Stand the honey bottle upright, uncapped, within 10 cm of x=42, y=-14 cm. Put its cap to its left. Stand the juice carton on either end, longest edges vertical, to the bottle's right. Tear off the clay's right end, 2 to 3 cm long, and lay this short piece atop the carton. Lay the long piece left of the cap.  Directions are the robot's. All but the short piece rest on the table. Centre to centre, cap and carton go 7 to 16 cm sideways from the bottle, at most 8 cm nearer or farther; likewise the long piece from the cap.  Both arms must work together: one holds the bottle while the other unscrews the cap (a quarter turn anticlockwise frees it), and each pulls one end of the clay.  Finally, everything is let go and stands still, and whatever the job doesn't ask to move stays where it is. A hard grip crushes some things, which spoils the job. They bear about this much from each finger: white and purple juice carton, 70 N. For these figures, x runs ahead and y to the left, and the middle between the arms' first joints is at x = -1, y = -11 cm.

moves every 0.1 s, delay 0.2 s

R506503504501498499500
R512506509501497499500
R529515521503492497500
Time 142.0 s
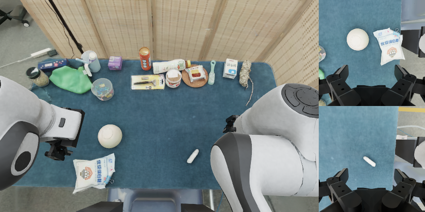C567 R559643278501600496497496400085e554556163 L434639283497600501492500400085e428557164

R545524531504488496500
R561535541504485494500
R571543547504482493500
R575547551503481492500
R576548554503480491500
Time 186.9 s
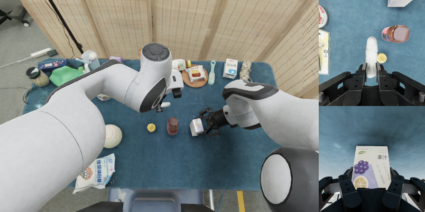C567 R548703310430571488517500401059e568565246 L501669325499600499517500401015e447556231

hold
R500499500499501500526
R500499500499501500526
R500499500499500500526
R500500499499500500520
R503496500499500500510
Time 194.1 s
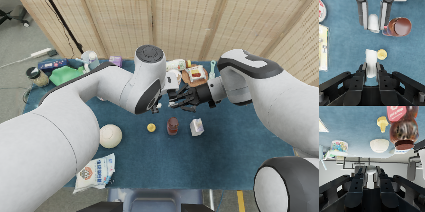C567 R516668327411543486516500401017e563564245 L496670324499600499518500402015e446555230

R499502502
R499503502 L502501500
R499503502 L503501500
R499503501 L502501501
R499502501
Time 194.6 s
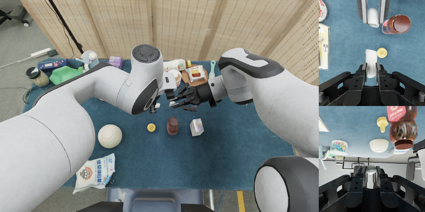C567 R517668327411543485517500401017e564564245 L495669324500600500517500401015e445554229

L500501502
L500501502
L500501502
hold
L501501501
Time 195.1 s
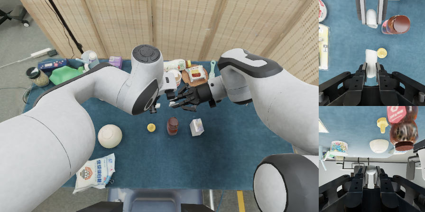C567 R516669327411543485517499401017e564564246 L495669324500600500517500401015e445554229

L501501501
L501501501
L501501501
L501501501
L501501501
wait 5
R505501497 L496504499
R509502495 L491509497
R521506489 L478521493
R532509483 L465532488
R545513475 L448545481
R553515470 L437553476
R556516467 L436557474
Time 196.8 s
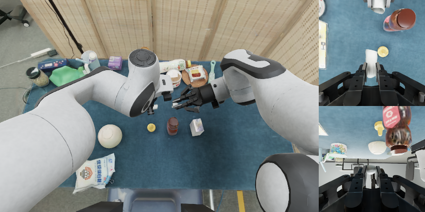C567 R523671325411544484517498401017e566564245 L489676323499600500518500402015e444555231

R556516466502500502490 L440558474
R549519468503500502490 L455555478
R543521471503499502490 L468553482
R530525478502499502490 L483546487
R520528484502499502490 L492541492
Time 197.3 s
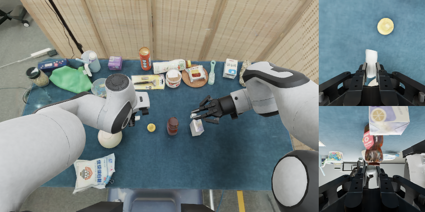C567 R544677314411544485516498401017e572565244 L469697317499600500518500402015e443557235

R509527490502499502490 L497532495
R503526494502498502490 L499525497
R501522497 L499518497
R502520500 L500513498
R502516502503500500490 L500509499
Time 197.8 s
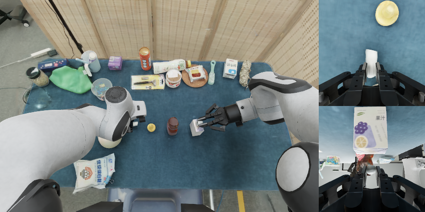C567 R548684310411542484516497401017e575567246 L467709315498600500518500402015e445561242

R503514504503500499490 L499507500
R502511504503500499490 L499505500
R502510504503500500490 L499504500
R502508504503500500490 L499503500
R502508504503500500490 L499502500
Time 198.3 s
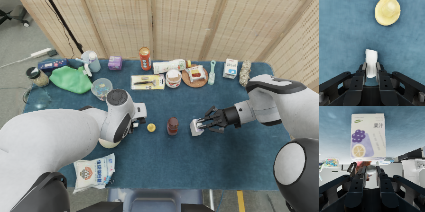C567 R548688309411542484516497401017e576569248 L467712315498600500518500402015e446562244

R502507504503500500490
R502507504503500500490
R502506504503500500490
R502506504503500500490
R501506504
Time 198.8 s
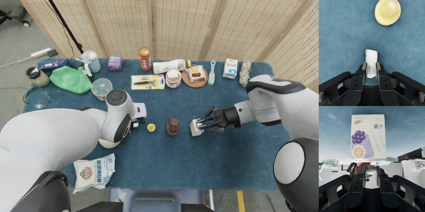C567 R548688309411542484517497401017e576570249 L467712315499600500517500402015e446562245

R501504503
R500502502
hold
R499499502
R499498501
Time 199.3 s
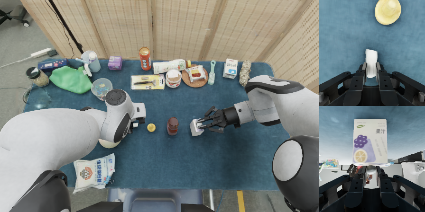C567 R549690310411542484517499401017e576571249 L467712315500600500517500401015e446562245

hold
hold
hold
hold
R500499499500500500528 L500500499500500500530
